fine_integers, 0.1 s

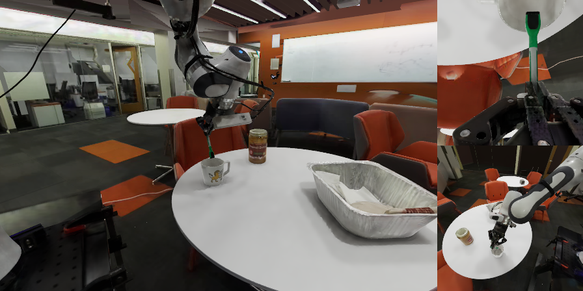R 598 291 207, 2 63 -78, -100 3 1, 9. Camera 214 -420 422, 49 81 -32, 85 -53 -3
59757,29067,20682,-17955,18590,6388,936

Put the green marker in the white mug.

59705,29331,18655,-17926,18631,6393,2
